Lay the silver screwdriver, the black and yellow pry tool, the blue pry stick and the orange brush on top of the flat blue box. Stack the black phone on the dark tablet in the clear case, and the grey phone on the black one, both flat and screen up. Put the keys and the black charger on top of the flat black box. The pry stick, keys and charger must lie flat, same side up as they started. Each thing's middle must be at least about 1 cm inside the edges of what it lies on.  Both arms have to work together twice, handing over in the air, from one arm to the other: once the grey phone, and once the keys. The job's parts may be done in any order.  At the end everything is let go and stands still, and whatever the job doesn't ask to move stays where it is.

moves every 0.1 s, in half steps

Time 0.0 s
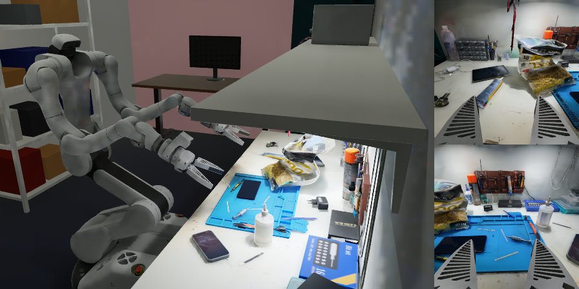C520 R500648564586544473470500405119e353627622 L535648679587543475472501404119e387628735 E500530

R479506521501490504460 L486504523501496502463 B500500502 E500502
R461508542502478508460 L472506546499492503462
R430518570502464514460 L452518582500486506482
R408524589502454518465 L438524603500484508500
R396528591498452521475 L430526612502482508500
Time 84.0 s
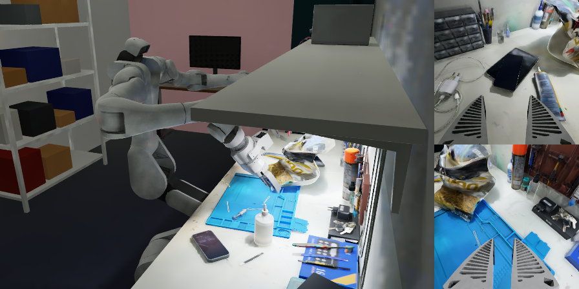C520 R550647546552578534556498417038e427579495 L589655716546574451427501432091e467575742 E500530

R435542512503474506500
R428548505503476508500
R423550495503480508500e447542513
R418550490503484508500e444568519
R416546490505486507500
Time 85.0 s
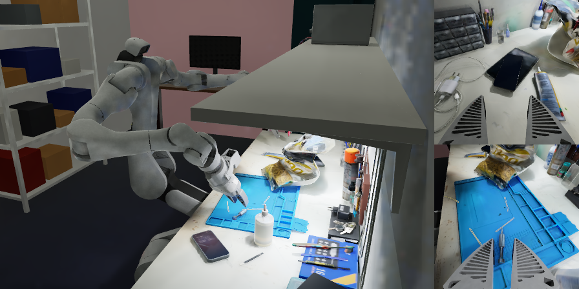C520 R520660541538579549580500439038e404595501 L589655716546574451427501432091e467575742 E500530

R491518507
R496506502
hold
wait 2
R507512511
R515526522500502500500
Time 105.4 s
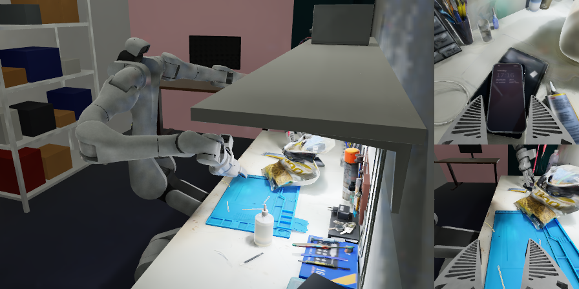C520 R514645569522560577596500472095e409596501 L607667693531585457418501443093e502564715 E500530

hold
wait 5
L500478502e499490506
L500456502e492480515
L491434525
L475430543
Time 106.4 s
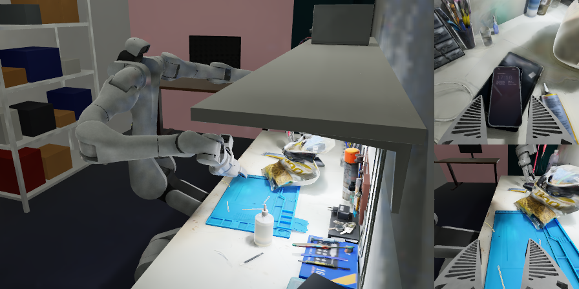C520 R514645569522560577596500472095e409596501 L605659695530585457418501443093e499561719 E500530

L474450548
L479472539
L488488520
L497494506
hold
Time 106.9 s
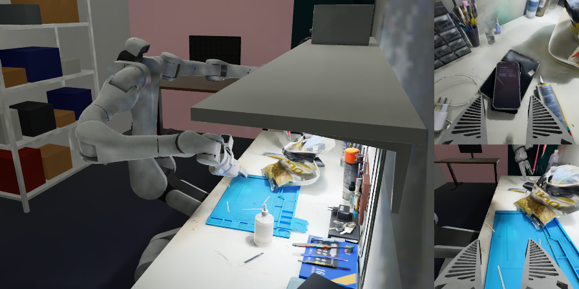C520 R514645569522560577596500472095e409596501 L602654701531585457418501443093e494558726 E500530

hold
hold
hold
hold
hold
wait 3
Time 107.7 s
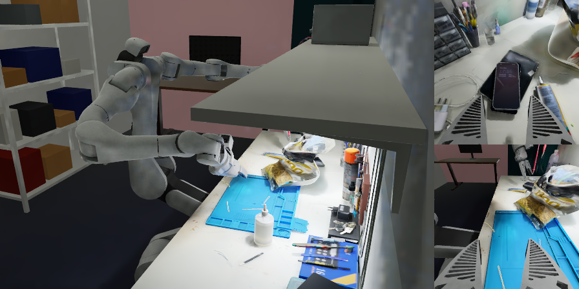C520 R514645569522560577596500472095e409596501 L602654701531585457418501443093e494558726 E500530

hold
hold
hold
hold
hold
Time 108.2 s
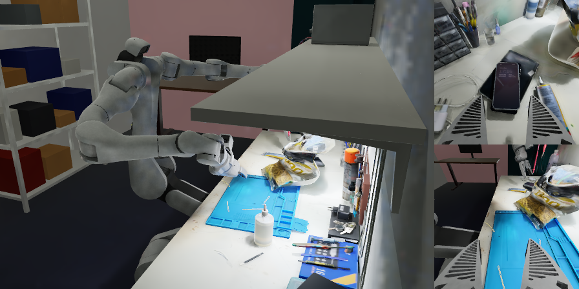C520 R514645569522560577596500472095e409596501 L602654701531585457418501443093e494558726 E500530

hold
hold
hold
hold
hold
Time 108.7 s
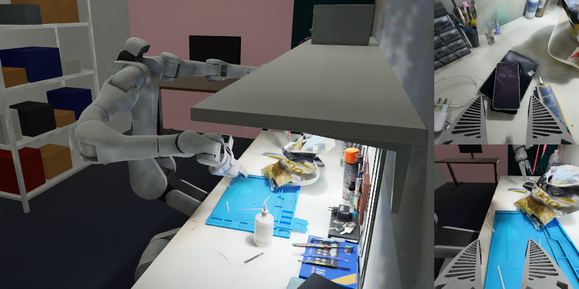C520 R514645569522560577596500472095e409596501 L602654701531585457418501443093e494558726 E500530

done
